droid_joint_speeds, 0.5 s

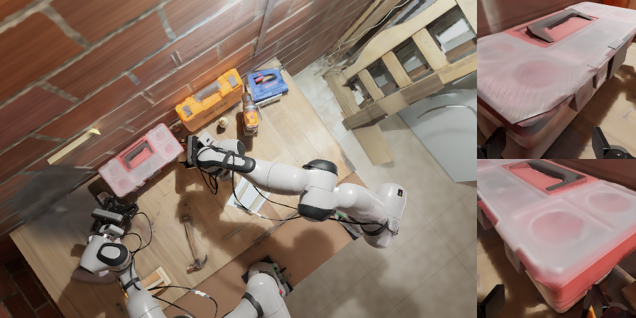R joints 31 55 8 -73 100 170 -115, 725 227 90, 52 66 -55, 79 -62 0, 90. L joints -102 -76 114 -82 7 131 89, 715 537 104, 52 -67 -53, -78 -62 2, 90. Camera 449 85 1373, 6 -5 -100, -61 -79 0

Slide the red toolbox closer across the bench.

[0.01, -0.01, 0.01, -0.01, 0.09, 0.02, -0.08, 0.00, 0.04, 0.00, -0.02, -0.03, 0.00, 0.00, 0.01, 0.00]
